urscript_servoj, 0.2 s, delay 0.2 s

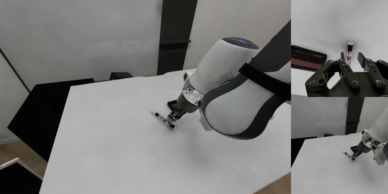R joints 9 32 4 -134 -3 185 -5, 553 147 48, 29 10 -95, -35 94 0, 40. Camera 284 389 427, 73 -30 -61, -37 -93 2
servoj([0.1651, 0.5648, 0.0767, -2.3412, -0.0463, 3.2294, -0.0786])
rq_move(140)

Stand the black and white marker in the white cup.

servoj([0.1621, 0.5521, 0.0815, -2.3503, -0.0458, 3.2221, -0.0787])
rq_move(138)
